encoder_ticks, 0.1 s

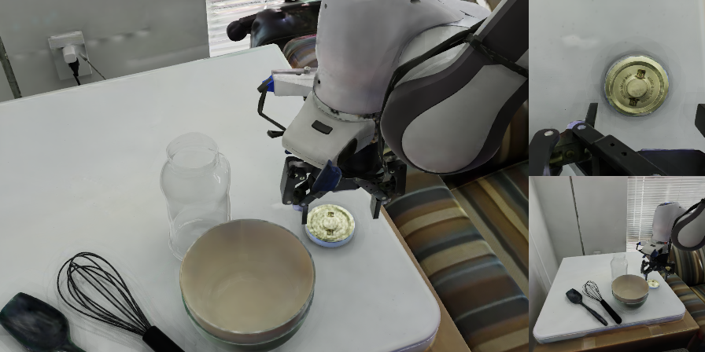R joints -20 42 19 -118 -30 155 -113, 568 6 39, 0 0 -100, -73 -68 0, 88. Camera 329 478 683, 41 -54 -74, -80 -61 0
1817,2530,2261,708,1712,3815,766,88

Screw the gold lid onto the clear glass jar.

1812,2555,2263,740,1706,3805,743,87
